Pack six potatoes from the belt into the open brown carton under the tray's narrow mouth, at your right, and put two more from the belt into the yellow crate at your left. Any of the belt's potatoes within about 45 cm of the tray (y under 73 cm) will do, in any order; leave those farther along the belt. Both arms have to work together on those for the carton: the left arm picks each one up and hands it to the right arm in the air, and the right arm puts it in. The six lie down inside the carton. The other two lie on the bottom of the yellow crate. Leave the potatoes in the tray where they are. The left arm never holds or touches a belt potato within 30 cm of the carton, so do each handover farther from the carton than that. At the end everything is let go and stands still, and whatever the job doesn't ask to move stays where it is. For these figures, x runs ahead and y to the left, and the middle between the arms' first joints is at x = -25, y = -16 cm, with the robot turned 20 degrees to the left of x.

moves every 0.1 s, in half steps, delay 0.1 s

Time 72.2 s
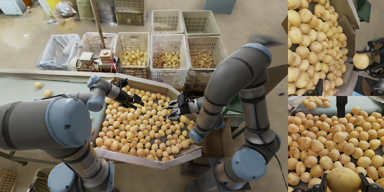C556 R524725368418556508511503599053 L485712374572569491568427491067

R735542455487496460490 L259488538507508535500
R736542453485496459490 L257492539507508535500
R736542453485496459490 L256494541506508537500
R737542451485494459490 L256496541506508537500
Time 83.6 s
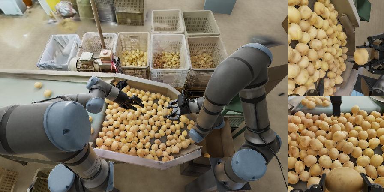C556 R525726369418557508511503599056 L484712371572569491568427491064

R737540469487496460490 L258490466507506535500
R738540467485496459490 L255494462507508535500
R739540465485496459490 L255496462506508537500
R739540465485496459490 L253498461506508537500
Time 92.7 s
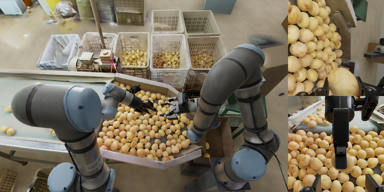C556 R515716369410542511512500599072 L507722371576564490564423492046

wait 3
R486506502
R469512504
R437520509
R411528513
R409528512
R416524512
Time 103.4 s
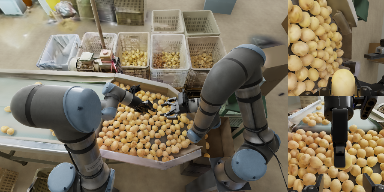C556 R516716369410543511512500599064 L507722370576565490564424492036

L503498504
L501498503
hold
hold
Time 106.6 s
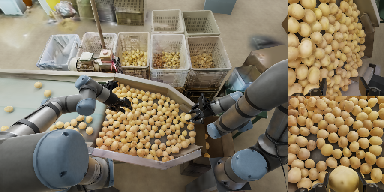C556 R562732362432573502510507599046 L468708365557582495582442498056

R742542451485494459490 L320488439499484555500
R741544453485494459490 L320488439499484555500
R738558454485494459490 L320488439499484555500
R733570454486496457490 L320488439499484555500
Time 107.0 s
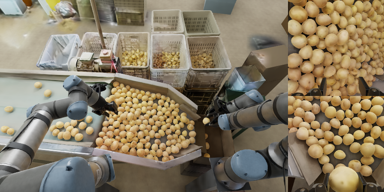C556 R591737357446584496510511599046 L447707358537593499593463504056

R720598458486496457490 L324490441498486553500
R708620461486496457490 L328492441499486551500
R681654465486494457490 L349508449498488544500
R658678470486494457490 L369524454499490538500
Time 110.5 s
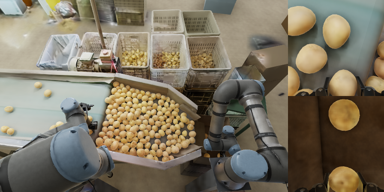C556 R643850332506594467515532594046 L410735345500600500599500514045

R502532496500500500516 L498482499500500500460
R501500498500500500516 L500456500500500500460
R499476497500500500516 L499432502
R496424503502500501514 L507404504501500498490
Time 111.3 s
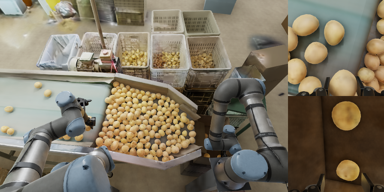C556 R642843333505594467515532594061 L411721346502600500599499514044

R477272569519502521500 L609426528500508473490
R476266571520504523507 L634456536501508467490
R477264569521504526507 L652480540501510462490
R479258555518504527507 L665500542501512458490
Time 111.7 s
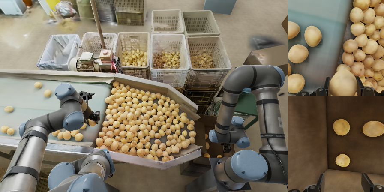C556 R639816341498597474513526596061 L423712349512599500599488511044

R485256539517504529507 L673512544500512455490
R480254526514504530500 L676518546501512453490
R475252514513504531500 L678522547501512453490
R451258509513504533500 L678522547501512453490
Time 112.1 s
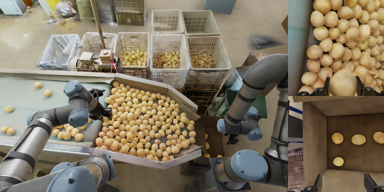C556 R637787348486597481512521597069 L443713354529596499595471506044

R428262509513504536500 L678522547501512453490
R394280512513504540500 L678522547501514453490
R364298517514504543500 L678522547501514453490
R333326521514504547500 L678524547501514453490
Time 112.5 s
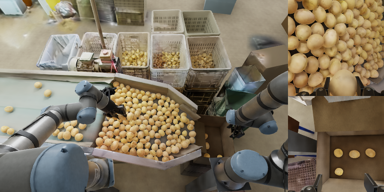C556 R629759350472595487511517598069 L464716359547588497588453501044

R308350527514504547500 L678524547500514455490
R288378530513504549500 L674524545500512455490
R275400533513504549500 L673522544499512457490
R266418535515504550500 L655520539500510460490
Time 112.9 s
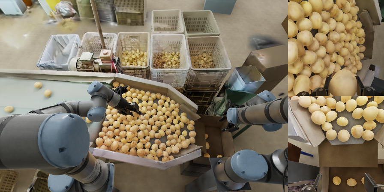C556 R608741354454588493510513599069 L485719365563578494578437496044

R260428537515504550500 L637518535500510464490
R258434536513504549500 L606514526500508473490
R258436533513504549500 L580510520501506480490
R256436532513504549500 L552506513500504487490
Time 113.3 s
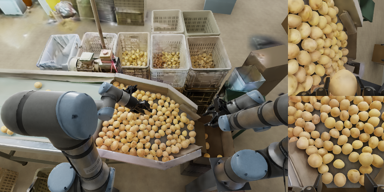C556 R579732359437577500510508599069 L502721369573568492567426493044

R257438530513504549500 L531502509500502491490
R257438530513502549500 L517500506
R258438528513502549500 L509498504
R268442529512502547500 L505498503
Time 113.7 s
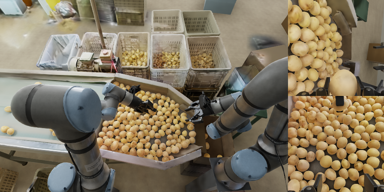C556 R550725365423563506511504599069 L507722370576565491564424493044

R281446527512502544500 L504498502
R324456521509502536500
R362466516506502528500
R411476509504502518500
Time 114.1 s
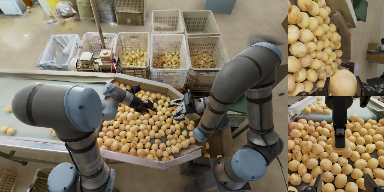C556 R524718368413548510512501599069 L507722371576564491564423493044

R446486504504502511500
R472492502502500505500
R486496502
R493498501
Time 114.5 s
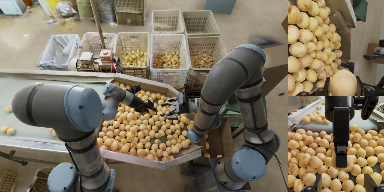C556 R516716369410543511512500599069 L508722371576564491563423493044

hold
hold
hold
hold
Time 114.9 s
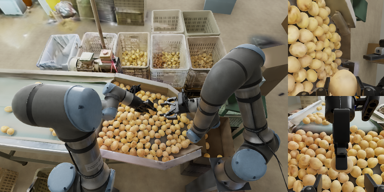C556 R515716369410543511512500599069 L507722371576564491564423493044

hold
R486506502
R470512503
R440522508
R413530512
R413530512
R419526511
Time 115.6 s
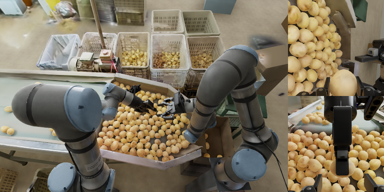C556 R509718370410543511512500599069 L507722371576564491564423493044

R443518507500502500460
R466510505500502500460
R483504503500502500460
R493502501
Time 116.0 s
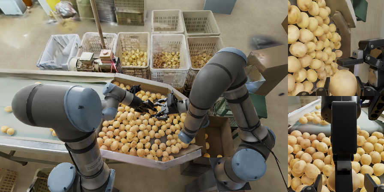C556 R501721371410543511512500599061 L507722371576564491564423493044

R497500501500500500460 L499498502500500500520
R498500499500500500460 L499498502500500500520
R514502498500500500460 L493492501500500500520
R530504497499498497460 L486486502500500500520
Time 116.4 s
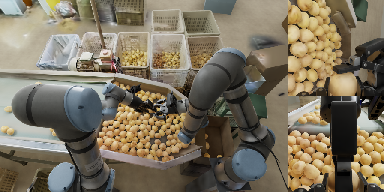C556 R501721371410543511513500599049 L507722370576564491564423493044

R575514493496498489490 L466470505502500501519
R616520487494498481490 L447454507
R662526480491498473490 L415440509503504504500
R697532478490496466490 L389428507504508506500
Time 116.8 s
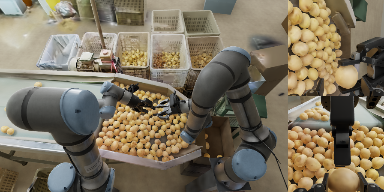C556 R508722370412547510512501599049 L504719371576564491564423492064

R719536473489496463490 L360434504511520514500
R732538471488496461490 L340444498518530522500
R740540468487496460490 L326458491522542531500
R741540466487496460490 L318470485529550537500
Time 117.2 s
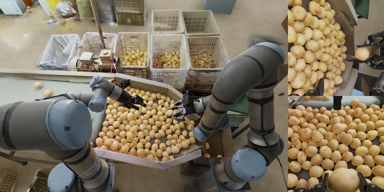C556 R533727368420560506511504599049 L489712372572569488567427485064

R743540465487496460490 L314478483530556542500
R744540463487496460490 L310482481532560543500
R745540462487496460490 L309484483533560546500
R745540462485496459490 L308486482533562546500
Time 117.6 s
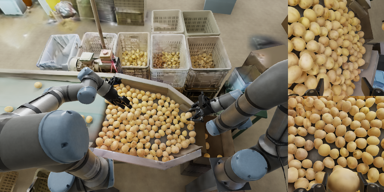C556 R562732365432573502510507599049 L467709370556581484572442461064

R742542463485494459490 L307486484533562546500
R742544463485494459490 L307486484533562546500
R737558464486494457490 L307486484533562546500
R734570465486494457490 L307486484533562546500
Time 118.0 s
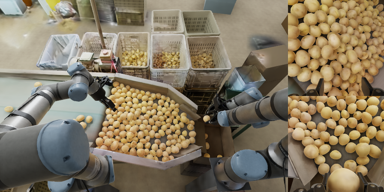C556 R591738361446584496510511599049 L444708368535592484568463436064

R722598468487494455490 L311488484533560546500
R709622471487494455490 L315490486531558545500
R683654473486494457490 L339506486528550538500
R659678477486496457490 L358522489523542534500
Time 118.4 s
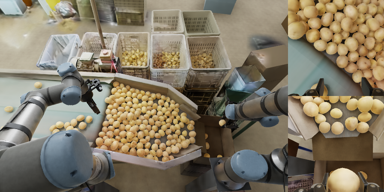C556 R618748358462592490510515598049 L421706366514599491554485417064

R625702482487496460490 L393546491517532524500
R597718486487496462490 L419566493513524518500
R565718490490496466490 L449566495508514511500
R542712492492498471490 L468562497505508507500
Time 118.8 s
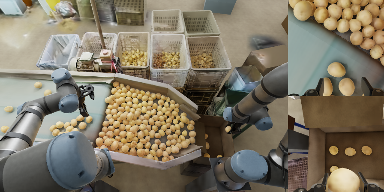C556 R634771356478596484511519598049 L407711365502600499542498409064

R523674494494498477490 L483544498503504504500
R513638496496498482490 L491528500
R506590496497498487490 L496516500
R504554497499500493490 L498508499
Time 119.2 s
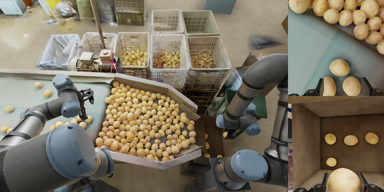C556 R638793355488597481513521597049 L404716365500600500539500408064

R503528499 L498504499
R502514501
R502506501
hold
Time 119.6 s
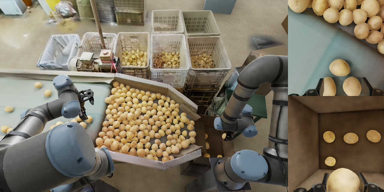C556 R638798355490598480513521597049 L404717365500600500539500408064

hold
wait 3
R503512499498498499490 L501514503
R504524500496498498490 L500526504
R510562498492498494490 L501558507
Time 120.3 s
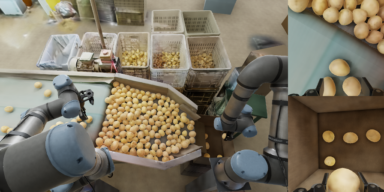C556 R639799355491598480513521597049 L404718365500600500539500408064

R517596497489498490490 L501586507
R524640496486498484490 L502594505
R529674496483498480490 L503596504
R531698496481498479490 L502582501
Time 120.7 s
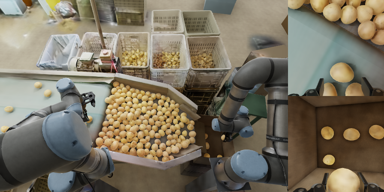C556 R640809355495597476513524596049 L404726365500600500539500408064

R534712495479498479490 L502568501
R530706495484498483490 L503546499
R524696492487498487490 L503528499
R517666493491498491490 L503514499500500500460
